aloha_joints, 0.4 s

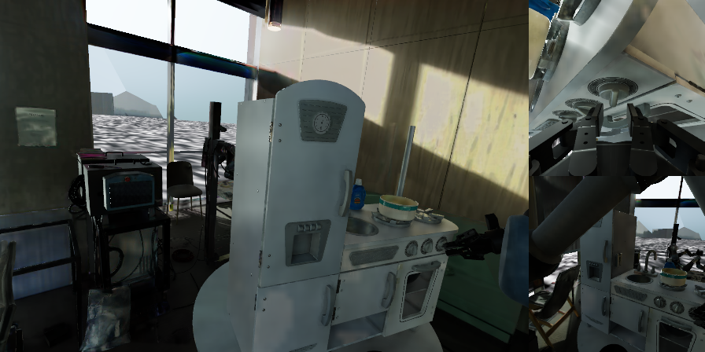R joints -264 -40 94 -108 -36 -68, 392 -511 398, 77 43 -47, -15 -59 -79, 28. Camera 143 510 780, 78 -59 -21, -59 -80 8
[-4.604, -0.693, 1.642, -1.887, -0.624, -1.189, 0.33]

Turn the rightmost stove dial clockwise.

[-4.640, -0.719, 1.626, -1.802, -0.641, -1.243, 0.80]
